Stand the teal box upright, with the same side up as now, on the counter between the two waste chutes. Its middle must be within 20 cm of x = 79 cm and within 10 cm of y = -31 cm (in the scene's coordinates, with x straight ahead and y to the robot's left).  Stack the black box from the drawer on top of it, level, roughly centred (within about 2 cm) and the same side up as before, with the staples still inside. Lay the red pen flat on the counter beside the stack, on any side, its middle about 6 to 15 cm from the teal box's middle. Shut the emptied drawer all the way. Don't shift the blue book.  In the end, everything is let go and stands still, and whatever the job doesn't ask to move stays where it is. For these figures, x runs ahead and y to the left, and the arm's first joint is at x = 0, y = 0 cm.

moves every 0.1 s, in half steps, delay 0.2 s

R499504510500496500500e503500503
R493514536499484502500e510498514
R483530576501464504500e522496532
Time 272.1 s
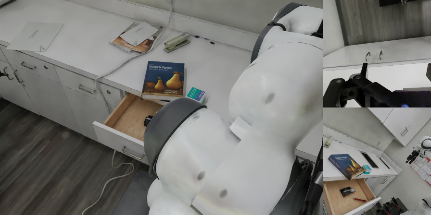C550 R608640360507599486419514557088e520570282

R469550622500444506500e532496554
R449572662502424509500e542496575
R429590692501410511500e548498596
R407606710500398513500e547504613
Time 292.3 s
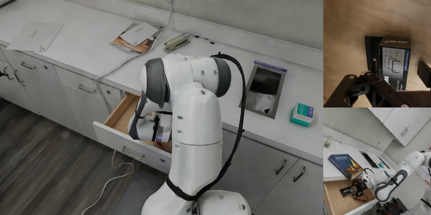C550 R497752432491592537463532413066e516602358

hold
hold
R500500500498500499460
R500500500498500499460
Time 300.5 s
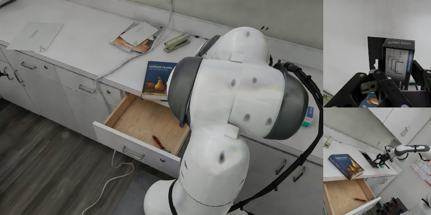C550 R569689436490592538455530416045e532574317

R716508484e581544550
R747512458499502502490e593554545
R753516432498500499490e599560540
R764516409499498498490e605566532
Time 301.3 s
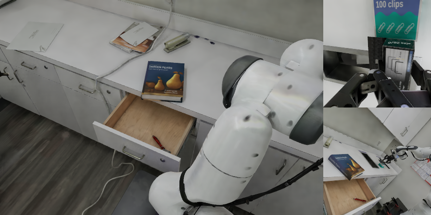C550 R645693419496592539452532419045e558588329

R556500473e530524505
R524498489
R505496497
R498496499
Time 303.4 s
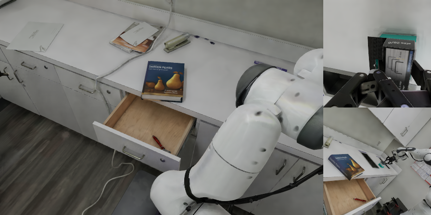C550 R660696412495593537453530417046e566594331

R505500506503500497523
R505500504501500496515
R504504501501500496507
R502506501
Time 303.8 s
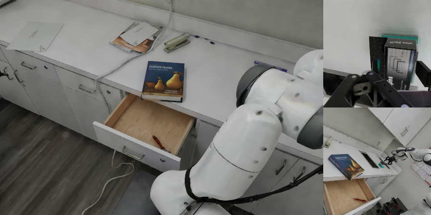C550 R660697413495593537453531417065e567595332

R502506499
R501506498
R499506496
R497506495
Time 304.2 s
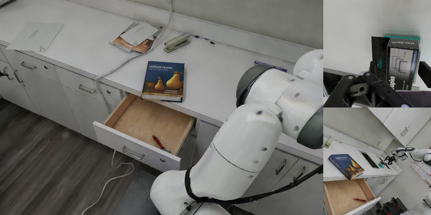C550 R661697413496592538453531418068e567595332

R497502495
hold
R491470481
R486442464
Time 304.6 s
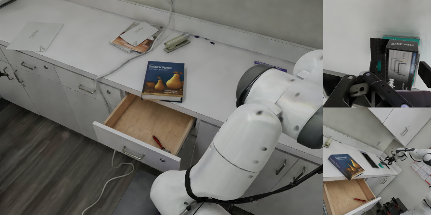C550 R661698413496593538453532418068e566595332

R460418452
R436404443498502501500
R406432451493504504500
R386466461488506505500
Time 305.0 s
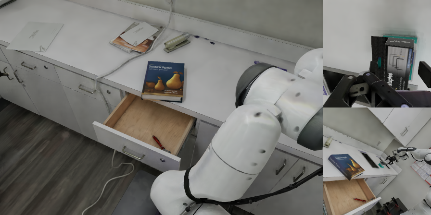C550 R660692411498592539453534418068e564592329

R380498474486508506500
R382514481486510504500
R391520481487512502500
R398518479487512502500
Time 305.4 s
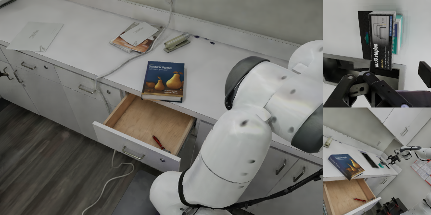C550 R647687408496593537452531418068e556584323

R399514480487514502500
R399510480487514500500
R401508482487512500500
R398508484489512501470
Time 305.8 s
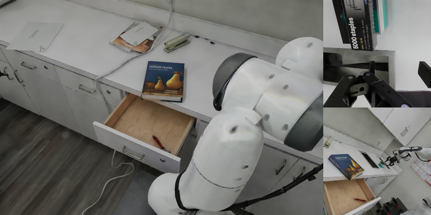C550 R632691408496595532448526419068e549580321

R398508484489512501470
R402510485489514501473
R402510485490514499483
R402510487490514499493
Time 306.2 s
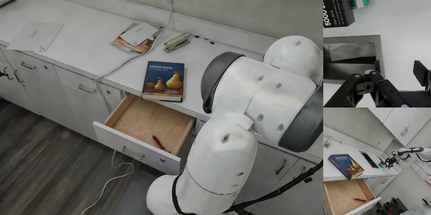C550 R618694408496596528444521420050e543577318

R403508487492512500500
R402508487491512502500
R403508487491512502500
R406508486492512500500
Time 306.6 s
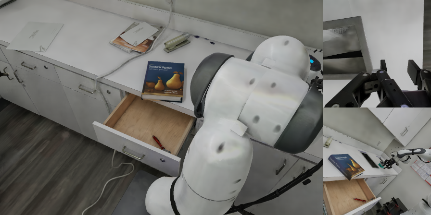C550 R604698408497597524440517422038e539575316

R407510489490512499500
R405510488490514499500
R409510489492514500500
R409510491492514500500
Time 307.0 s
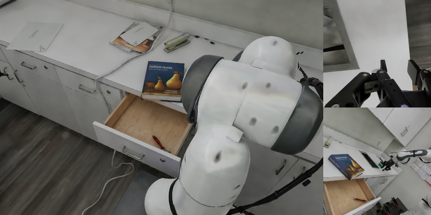C550 R589701408496598520437513424038e535573314

R407510491492512500500
R411510490492512500500
R411510492492512500500
R411510492492512500500
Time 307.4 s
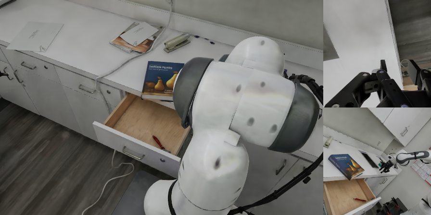C550 R575704408496599516433509426038e532573313

R412510492492512498500
R411512492492512498500
R411512492492514498500
R414512493492514498500
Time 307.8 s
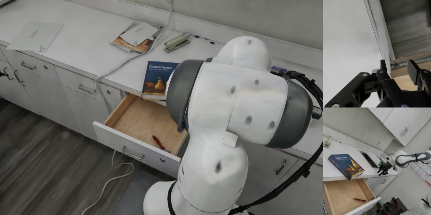C550 R561707408495599512430505429038e530572312

R414512493492514498500
R414512495490512499500
R416514495490512499500
R416518495490512499500
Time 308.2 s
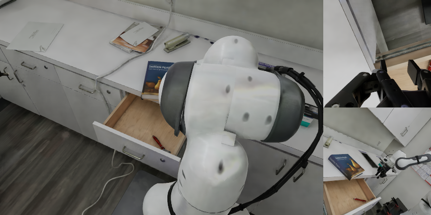C550 R547710408495600508427502432038e527572313

R416524495490512499500
R418528496488512498500
R420534496488512498500
R419540498488512498500
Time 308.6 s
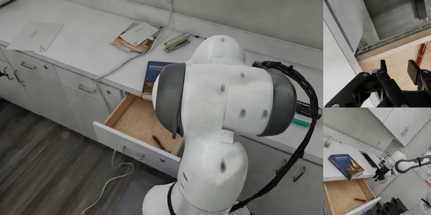C550 R533712408494600505424499435038e525573314

R424542502490512499500
R425548506490512499500
R428556511490512497500
R431558513490512497500
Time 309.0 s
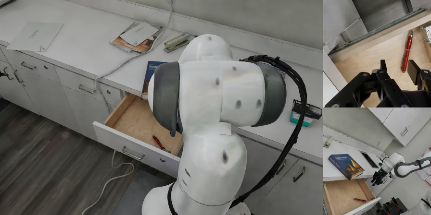C550 R519717406493600501421495439038e523574319

R435568514492510498500
R442576514494508498500
R450576512497506497500
R467560511497504497500
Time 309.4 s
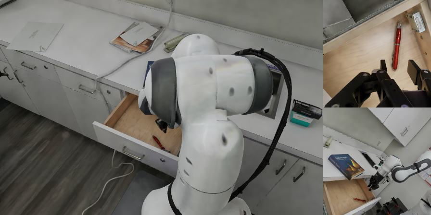C550 R508725406493600498419493442038e522577326

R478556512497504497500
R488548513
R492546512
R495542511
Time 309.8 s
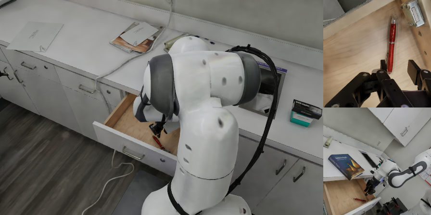C550 R503734405492600497419492442038e521581334

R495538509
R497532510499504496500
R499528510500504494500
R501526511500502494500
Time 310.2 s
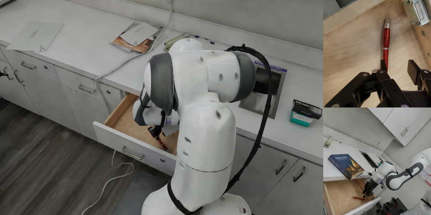C550 R501740405492600496418491443038e520584339

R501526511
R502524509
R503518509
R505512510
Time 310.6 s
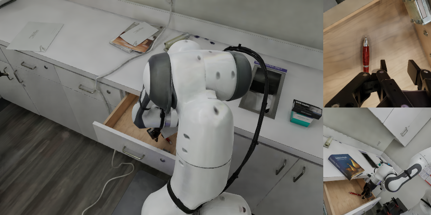C550 R500743405492600497418492443038e520586341

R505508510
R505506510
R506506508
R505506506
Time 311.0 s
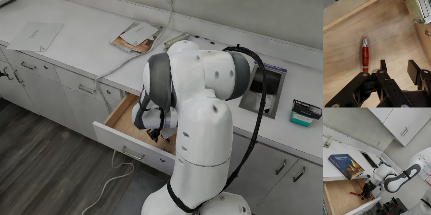C550 R500744406492600497418492443038e519587342

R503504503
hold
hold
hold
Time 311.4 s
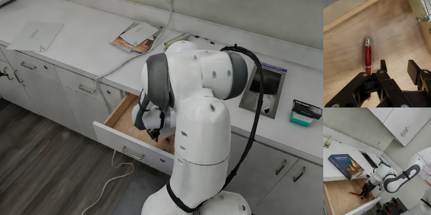C550 R500745407494600497418494444038e519587343

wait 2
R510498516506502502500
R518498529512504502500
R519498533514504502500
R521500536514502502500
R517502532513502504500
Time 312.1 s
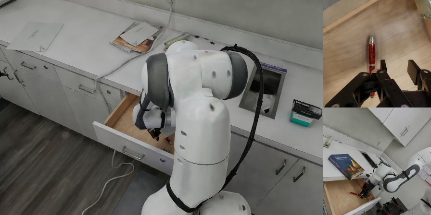C550 R502744409495600499417495444038e519587343

R518502531513502504500
R517504528513500504500
R515504526511500503500
R514502523511498503500
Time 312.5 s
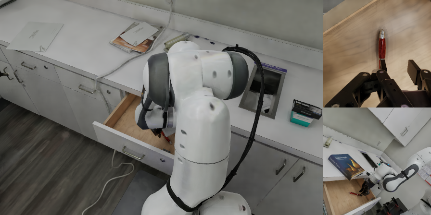C550 R504744413494600505416498446038e519588344

R514502523511498503500
R514502523510498503500
R509502517508498502500
R507502512505498504500
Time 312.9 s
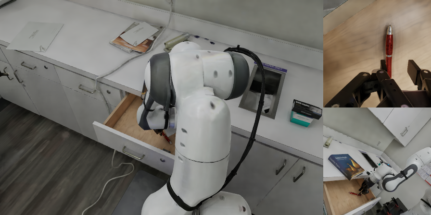C550 R506744416494599509415499447038e520589345

R503502509505498504500
R504500507505498504500
R502500507505498504500
R503500505505498504500
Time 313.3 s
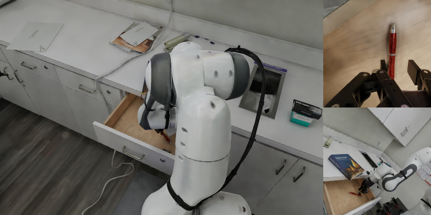C550 R506744417494599510415500447038e521589346

hold
hold
hold
R497500495
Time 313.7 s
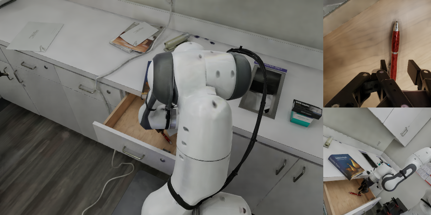C550 R507744418493599511416500446038e522589346

R497498495
R499498496
hold
hold
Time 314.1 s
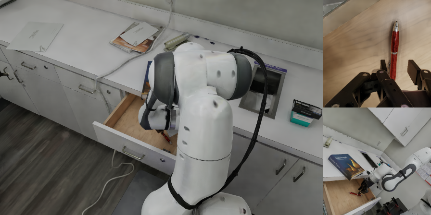C550 R506745418492599512416500446038e522590346

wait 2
R497516503501494498500
R494534506501488498500
R491550508500488500500
R490564512498492499500
R491560516
